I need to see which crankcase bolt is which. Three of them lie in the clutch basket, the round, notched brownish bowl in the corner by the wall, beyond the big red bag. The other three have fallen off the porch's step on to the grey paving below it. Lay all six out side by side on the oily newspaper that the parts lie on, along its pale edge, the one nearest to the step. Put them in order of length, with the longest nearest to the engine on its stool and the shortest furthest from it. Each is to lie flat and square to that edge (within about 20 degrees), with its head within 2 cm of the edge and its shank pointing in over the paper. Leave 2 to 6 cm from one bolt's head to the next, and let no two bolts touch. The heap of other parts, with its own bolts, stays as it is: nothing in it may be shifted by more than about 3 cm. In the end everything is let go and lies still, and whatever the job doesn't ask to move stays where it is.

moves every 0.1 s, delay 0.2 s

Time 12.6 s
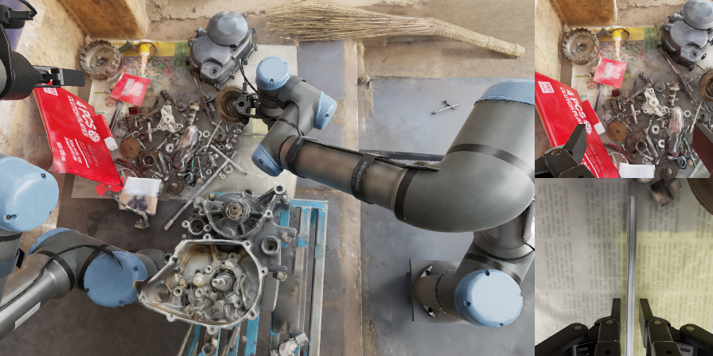C576 R500746350500600494504506600020 L400644340501588548600502495087

R499481501
R498487501
R499493500
R499497500
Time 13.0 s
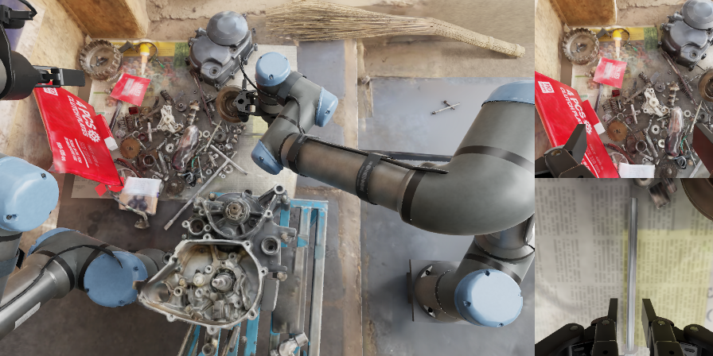C576 R500742350500600493504507600022 L400644340501588548600502495087

R499498500
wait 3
R503499502500502500500
R514499509501508500500
R531499519501517499500
R549499528501525499500
R564499533500532499500
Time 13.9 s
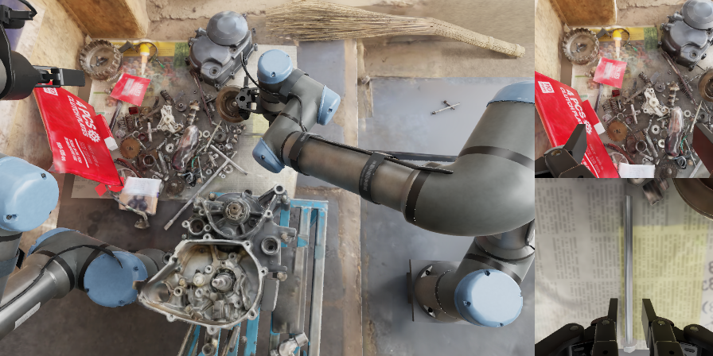C576 R502741352500600494509506599022 L400644340501588548600502495087

R576499535500538499500
R585499534500542498500
R591499530501545498500
R594500525501546498500
